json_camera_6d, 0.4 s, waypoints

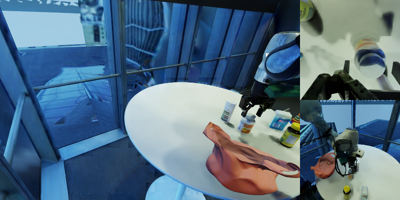R 460 69 663, -3 86 50, -100 2 -9, 70. Camera 459, 6 -87 -50
{"arm": {"position": [0.460, 0.069, 0.663], "rotation": [0.085, 0.502, -0.861, -0.996, 0.019, -0.087], "gripper": 0.070}}

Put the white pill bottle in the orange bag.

{"arm": {"position": [0.458, 0.073, 0.664], "rotation": [0.092, 0.493, -0.865, -0.994, -0.001, -0.106], "gripper": 0.025}}
